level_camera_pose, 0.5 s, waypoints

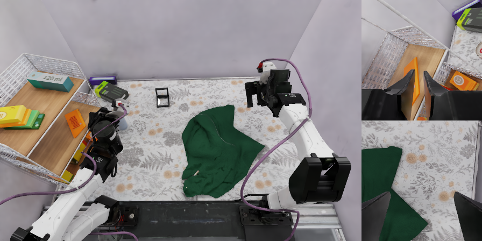R 319 675 550, 1 63 78, 98 -14 10, 92. L -337 604 426, -46 3 89, 59 76 28, 15. Camera 903, -2 84 55, 100 3 0
R580669387501563578598486510092 L416651357454503589559576528015

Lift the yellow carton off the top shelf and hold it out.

L424632348447505584574552544079
